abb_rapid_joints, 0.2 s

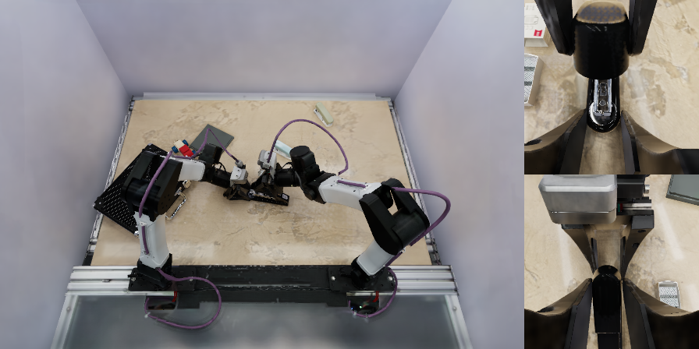R joints 34 96 46 19 -41 -21, 286 11 103, 17 90 -40, 98 -19 -2, 30. L joints -20 116 57 -9 66 66, 294 45 20, -18 -90 -39, -98 19 1, 37. Camera -135 4 957, 47 0 -88, 0 -100 0
T_ROB_R: MoveAbsJ [34.0,95.6,45.7,19.2,-40.9,-20.6], vmax, fine, tool0;
T_ROB_R: g_MoveTo 29.9;
T_ROB_L: MoveAbsJ [-20.4,115.9,57.3,-9.5,65.7,66.1], vmax, fine, tool0;
T_ROB_L: g_MoveTo 36.8;

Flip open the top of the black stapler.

T_ROB_R: MoveAbsJ [25.9,82.4,46.4,0.9,-48.4,-27.8], vmax, fine, tool0;
T_ROB_R: g_MoveTo 23.5;
T_ROB_L: MoveAbsJ [-20.2,115.4,56.7,-8.4,65.4,64.7], vmax, fine, tool0;
T_ROB_L: g_MoveTo 26.4;
